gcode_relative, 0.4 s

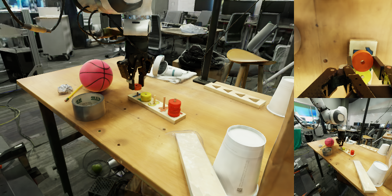R 562 53 57, 0 2 -100, 100 -2 0, 35. Camera 148 -384 305, 65 61 -44, 69 -72 2

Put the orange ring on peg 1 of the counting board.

G91 G1 X-0.2 Y-0.7 Z-9.1 A0.0 B0.0 C0.0 S0.0
